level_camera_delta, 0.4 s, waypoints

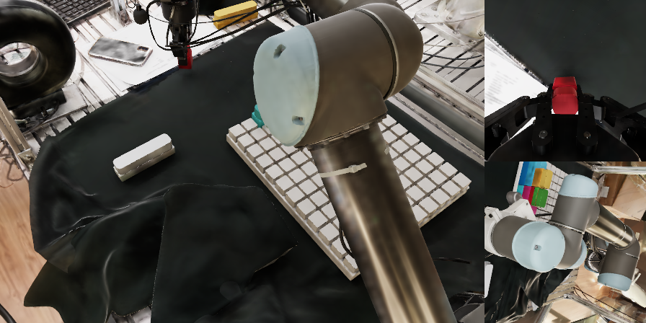R -128 664 811, 0 100 0, -9 0 -100, 32. Camera 716, 1 80 60, 100 -2 0

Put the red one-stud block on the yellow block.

R622414479500468500468
